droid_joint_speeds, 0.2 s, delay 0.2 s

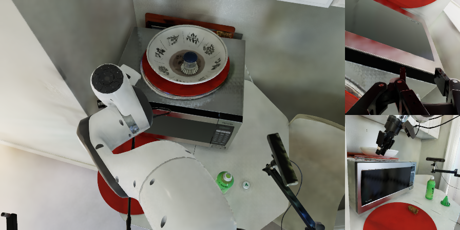R joints -42 19 55 -110 -26 144 18, 694 120 353, 41 9 -91, -13 99 4, 42. Camera 226 -11 1039, 50 -6 -86, -13 -99 0

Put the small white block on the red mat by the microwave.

[0.66, 0.78, -0.27, 1.23, -0.23, -0.30, -0.35, 0.57]
